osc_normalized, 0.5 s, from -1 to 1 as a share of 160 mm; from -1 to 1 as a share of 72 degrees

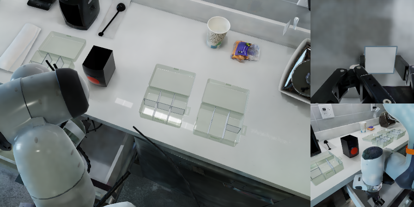R 343 243 -184, 0 0 -100, -97 26 0, 48. Camera -1 -151 962, 45 4 -89, 9 -100 0

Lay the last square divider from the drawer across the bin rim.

[0.000, -0.003, 0.022, 0.000, 0.000, 0.000, 0.83]
